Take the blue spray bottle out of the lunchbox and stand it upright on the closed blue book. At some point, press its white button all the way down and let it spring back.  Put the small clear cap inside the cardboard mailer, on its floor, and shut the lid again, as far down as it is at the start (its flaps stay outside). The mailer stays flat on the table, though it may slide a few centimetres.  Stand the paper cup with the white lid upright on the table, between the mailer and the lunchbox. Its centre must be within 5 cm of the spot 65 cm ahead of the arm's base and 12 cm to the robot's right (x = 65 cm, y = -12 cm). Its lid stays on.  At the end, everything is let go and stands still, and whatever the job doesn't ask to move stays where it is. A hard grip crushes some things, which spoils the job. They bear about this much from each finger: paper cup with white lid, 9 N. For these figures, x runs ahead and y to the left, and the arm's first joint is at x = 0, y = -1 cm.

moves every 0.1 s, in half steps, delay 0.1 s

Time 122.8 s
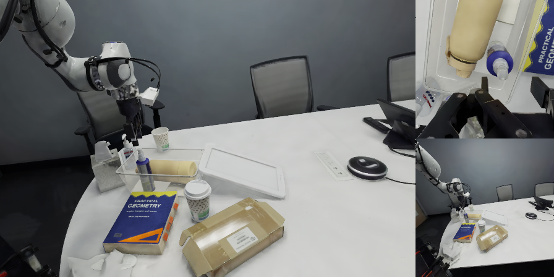C526 R425605463500600500502500400058e404485359

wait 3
R499522498
R500544500
R500570500
R502586503
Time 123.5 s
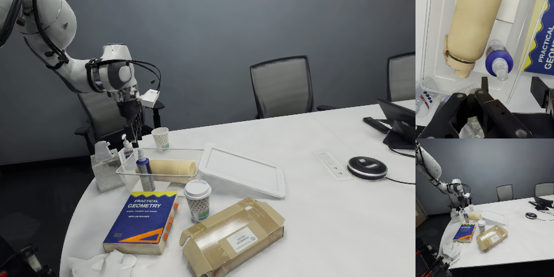C526 R424609462498600498502498400058e405487360

R508582509504498495500
R510570512506498494500
R513550513505498492500
R516536514505498492500
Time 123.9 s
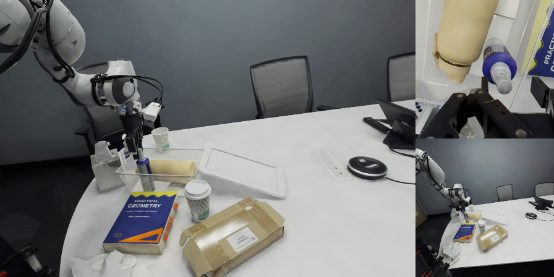C526 R423620461497600498502498400058e406492363

R516520514505498492500
R516510514506498491500
R515506512506498491500
R515504509506498491500
